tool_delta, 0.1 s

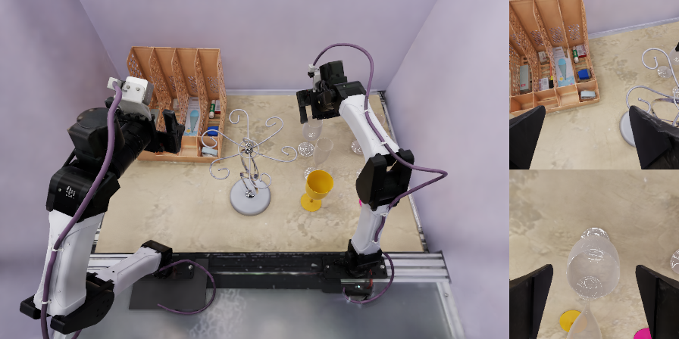R 206 758 630, -14 82 55, 97 1 23, 88. L -215 512 409, 25 27 93, 96 0 -26, 88. Camera 951, 0 87 49, 100 0 0

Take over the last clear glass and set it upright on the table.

R505500467500497500501 L500500500500500500501
